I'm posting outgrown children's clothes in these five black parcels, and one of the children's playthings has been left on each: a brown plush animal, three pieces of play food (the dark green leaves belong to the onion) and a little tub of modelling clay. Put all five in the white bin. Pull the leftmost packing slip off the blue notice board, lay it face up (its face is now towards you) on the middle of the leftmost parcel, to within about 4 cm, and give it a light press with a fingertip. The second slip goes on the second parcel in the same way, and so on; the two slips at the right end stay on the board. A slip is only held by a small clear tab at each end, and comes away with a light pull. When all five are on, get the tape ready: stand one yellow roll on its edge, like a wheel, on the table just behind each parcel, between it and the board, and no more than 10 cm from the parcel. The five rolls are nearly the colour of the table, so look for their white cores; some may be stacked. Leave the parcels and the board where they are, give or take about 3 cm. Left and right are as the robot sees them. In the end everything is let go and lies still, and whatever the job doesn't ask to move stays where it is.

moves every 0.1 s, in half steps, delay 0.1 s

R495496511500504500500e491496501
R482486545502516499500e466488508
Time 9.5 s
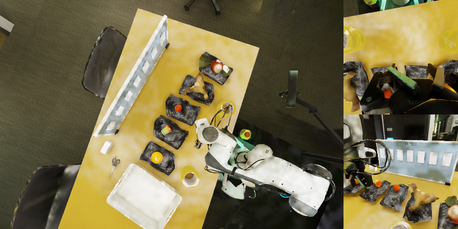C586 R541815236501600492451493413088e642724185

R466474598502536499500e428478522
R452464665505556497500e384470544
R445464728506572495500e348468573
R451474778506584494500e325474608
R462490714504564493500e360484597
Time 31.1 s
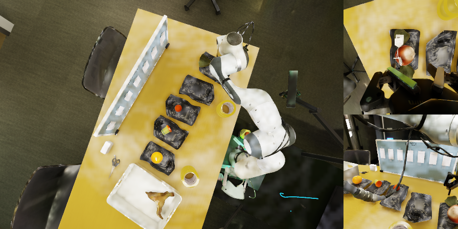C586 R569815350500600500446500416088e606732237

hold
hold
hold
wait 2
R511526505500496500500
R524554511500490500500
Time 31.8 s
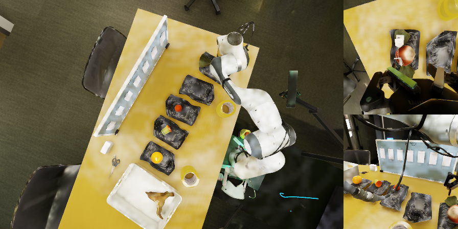C586 R570815350500600500446500416088e606732237

R526554512500490500500
R518572510498494499500
R508584509
R501570509
R500560508
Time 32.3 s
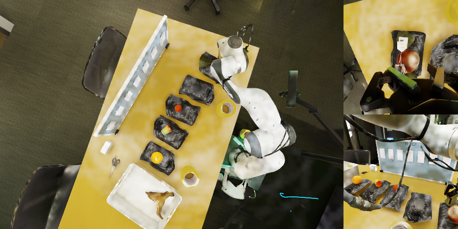C586 R573827350501600500450500414088e606733238

R499548510
R499542510
R499542510
R499544510
R499546510
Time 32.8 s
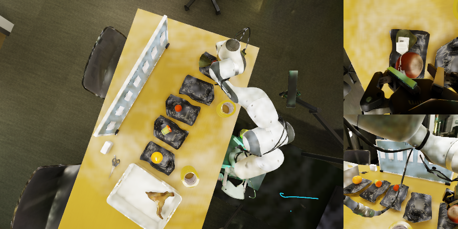C586 R573834350501600500450500413088e605734240

R499534510
R499524510
R499514510499500502460
R499508510499500502460
R499506510499500502460
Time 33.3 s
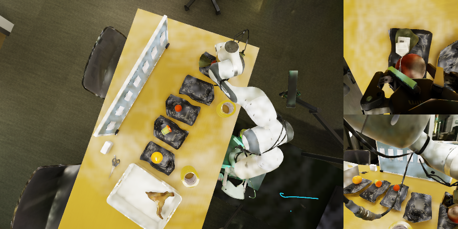C586 R573838350501600500450500413076e605735241

R499508510499500502460
R499508510500500500460
R499506510500500500460
R498506508500500500460
R498506508
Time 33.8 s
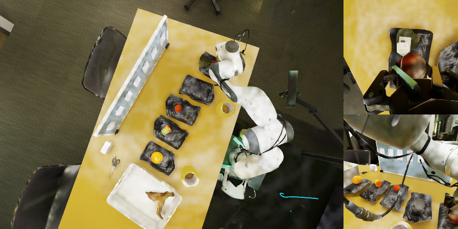C586 R573838351500600500450500414072e605735241

R498504506
R498504506
R499504502
R500486500
R501468498
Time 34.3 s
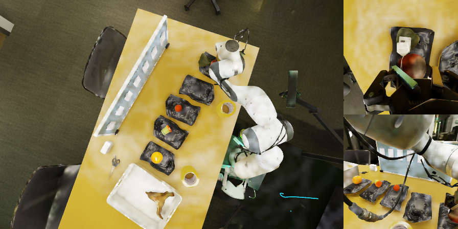C586 R573838352500600500450500414072e605735242

R501436498
R502406494
R503380489
R507364483
R508392480
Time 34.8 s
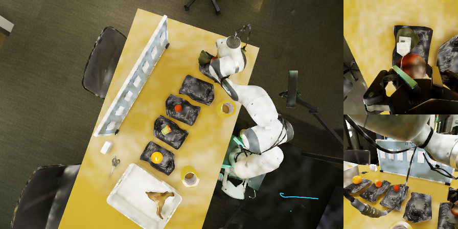C586 R572827354499600501450501414072e605735241

R509428476
R509460476
R508480473494500498490
R508482475494500498490
R508482475
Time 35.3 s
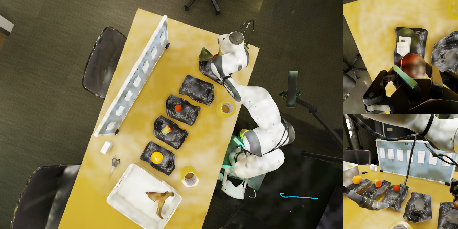C586 R572820354499600501450501414072e606734239

R506480479
R505480485
R503486490
R502494494
hold
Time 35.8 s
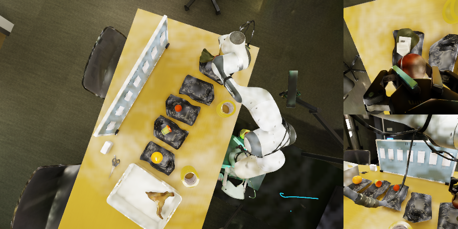C586 R573817352500600500450500414072e606733238

R501506498
R501508498
R500506500
R500504500
hold
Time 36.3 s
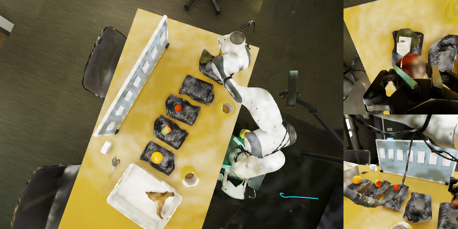C586 R573818351500600499450499414072e606733238

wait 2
R489500501e496500501
R461498497502496501490e489502501
R414496486502492501490e475506501
R359492470502488501490e458510502
R306488451501486498490e441516501
R260484429501484498490e425522500
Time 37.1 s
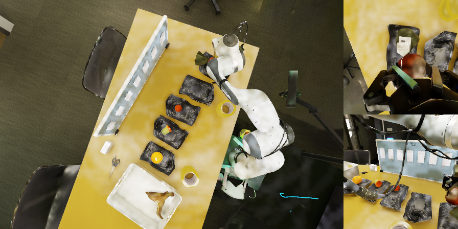C586 R558817346499600499456499410072e602733236

R229482403501484498490e410528500
R304490430499490498490e430528504
R294492406499488496490e420532501
R277490374499486496490e411536492
R233486318499482496490e392542476
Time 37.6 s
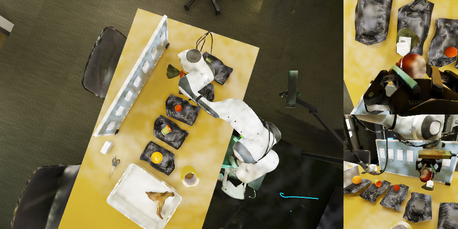C586 R514814325498600499469499405072e590735232

R291490355500488494490e410538481
R286488318500484494490e403540468
R290488283502482494490e401544455
R346492338502488494490e421538465
R334490284504486495490e414542447
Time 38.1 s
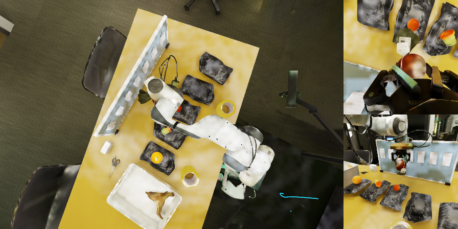C586 R472810285498600498485498401071e576739224

R337488239504484495490e411546429
R378492302504490495490e427540444
R380490256504486495490e424544427
R394490225506484495490e426548413
R424494297506490495490e441542434
